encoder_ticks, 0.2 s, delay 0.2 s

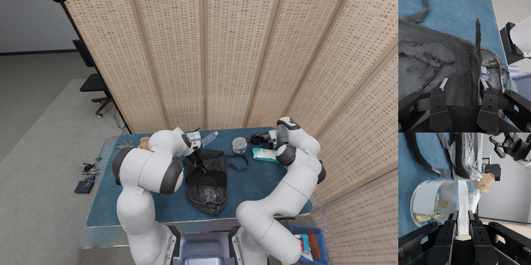R joints -43 64 22 -72 40 87 91, 622 -343 99, -4 96 -28, -2 28 96, 13. L joints -61 13 44 -136 -55 115 62, 373 -1 137, -38 -54 -75, -91 5 42, 44. Camera -114 -11 1091, 64 3 -77, 1 -100 -3
1556,2772,2294,1230,2505,3038,3083,13,1351,2198,2554,500,1428,3354,2751,44

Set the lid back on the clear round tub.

1556,2780,2291,1243,2503,3031,3084,24,1351,2198,2554,500,1428,3354,2751,44
